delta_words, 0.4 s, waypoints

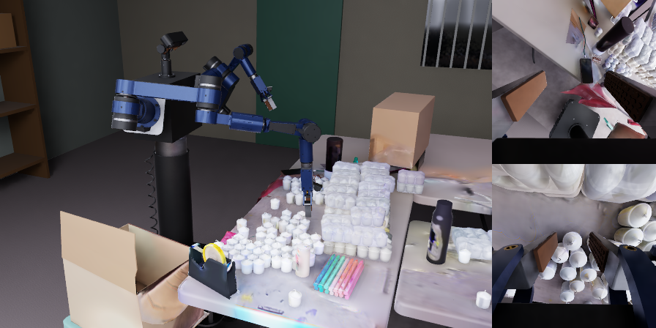R 237 769 1590, 8 100 -2, -18 0 -98, 45. L 137 549 2318, 52 83 -19, 16 -31 -94, 75. Camera 847, 0 34 94, 100 0 0

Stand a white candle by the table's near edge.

R right 5 down 34 tipaway 0 open 1
